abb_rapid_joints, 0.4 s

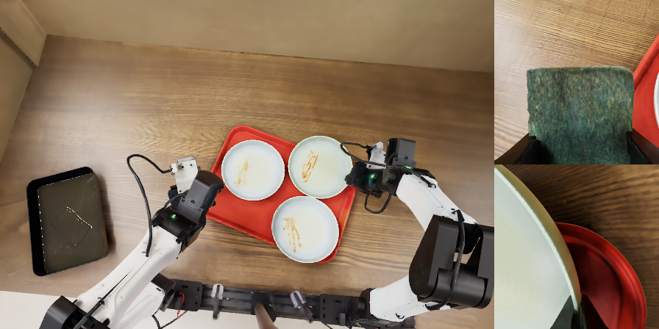R joints -7 105 55 -27 -21 12, 349 -226 29, 25 34 -90, -23 -89 -40, 3. L joints -25 68 30 -21 -26 -37, 275 202 101, 61 19 -77, 34 -94 3, 45. Camera 74 51 924, 31 2 -95, 9 -100 1
T_ROB_R: MoveAbsJ [-6.8,104.8,55.0,-27.3,-21.4,12.3], vmax, fine, tool0;
T_ROB_R: g_MoveTo 3.2;
T_ROB_L: MoveAbsJ [-25.0,67.8,30.2,-21.0,-26.2,-37.3], vmax, fine, tool0;
T_ROB_L: g_MoveTo 44.7;

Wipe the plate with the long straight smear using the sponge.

T_ROB_R: g_MoveTo 0.0;
T_ROB_L: MoveAbsJ [-35.3,79.8,37.1,-17.2,-28.2,-39.0], vmax, fine, tool0;
T_ROB_L: g_MoveTo 34.4;
